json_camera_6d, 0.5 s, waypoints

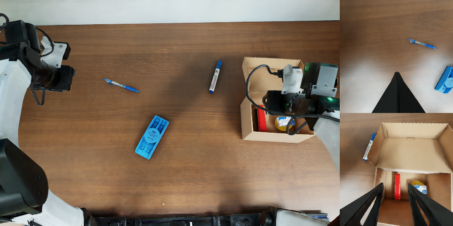R 312 -37 719, -7 -15 99, 100 2 7, 50. L -307 -91 703, 3 4 100, 100 8 -3, 0. Camera 791, 1 -35 -94
{"right": {"position": [0.312, -0.037, 0.719], "rotation": [0.026, -0.988, -0.151, 0.997, 0.015, 0.071], "gripper": 0.050}, "left": {"position": [-0.307, -0.091, 0.703], "rotation": [0.080, -0.996, 0.042, 0.996, 0.079, -0.032], "gripper": 0.000}}

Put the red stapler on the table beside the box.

{"right": {"position": [0.310, 0.000, 0.818], "rotation": [0.000, -0.991, -0.133, 0.997, -0.011, 0.082], "gripper": 0.050}, "left": {"position": [-0.308, -0.091, 0.703], "rotation": [0.079, -0.996, 0.038, 0.996, 0.078, -0.030], "gripper": 0.000}}
